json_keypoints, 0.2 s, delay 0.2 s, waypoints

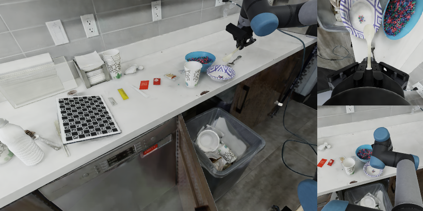R 675 -287 151, 27 -37 -89, 96 7 26, 11. Camera 158 505 507, 66 -37 -65, -53 -85 -6
{"arm": {"points": [643.2, -242.3, 257.7, 660.5, -288.0, 147.0, 689.9, -285.8, 154.9]}}

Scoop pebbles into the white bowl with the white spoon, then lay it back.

{"arm": {"points": [649.4, -259.3, 260.9, 663.9, -294.8, 146.8, 683.4, -294.6, 151.0]}}
